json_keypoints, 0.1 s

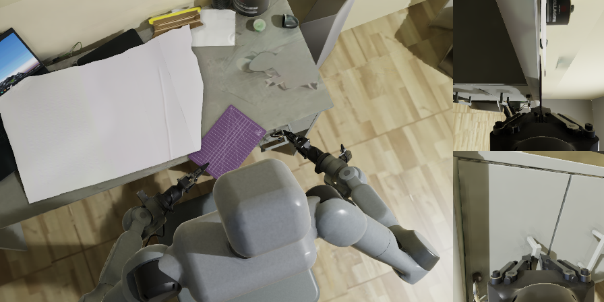R 325 -296 -127, 82 39 -42, -38 -18 -91, 16. L 287 3 3, 38 -93 -2, 1 -2 100, 3. Camera -51 59 1781, 20 -7 -98, -34 -94 0
{"right": {"points": [226.0, -342.3, -76.4, 331.4, -292.9, -110.9, 317.6, -299.2, -143.3]}, "left": {"points": [241.9, 113.9, 4.9, 287.4, 2.6, 13.9, 287.2, 3.0, -8.7]}}

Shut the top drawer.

{"right": {"points": [217.6, -343.2, -76.0, 320.2, -295.4, -117.0, 312.6, -298.9, -135.2]}, "left": {"points": [238.4, 112.2, 4.5, 281.2, 0.0, 13.4, 281.2, 0.2, -6.6]}}
